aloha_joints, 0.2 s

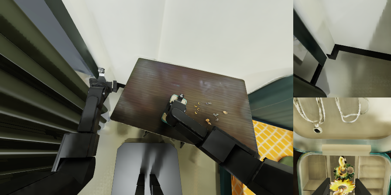R joints -12 16 52 -92 -29 -79 68, 434 -141 43, 18 -10 -98, -48 -88 0, 25. L joints 6 -9 0 86 -1 0 -36, 605 280 132, 83 11 -55, 2 -99 -17, 99. Torso joints 13. Base. Camera 215 27 643, 48 -1 -88, 1 -100 2
[0.098, -0.156, 0.007, 1.506, -0.013, -0.004, -0.626, 0.99, -0.218, 0.273, 0.910, -1.610, -0.511, -1.374, 1.185, 0.25, 0.013, 0.000, 0.000, 0.000]

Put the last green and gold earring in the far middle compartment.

[0.098, -0.156, 0.007, 1.506, -0.013, -0.004, -0.626, 0.99, -0.218, 0.273, 0.910, -1.610, -0.511, -1.374, 1.185, 0.40, 0.013, 0.000, 0.000, 0.000]
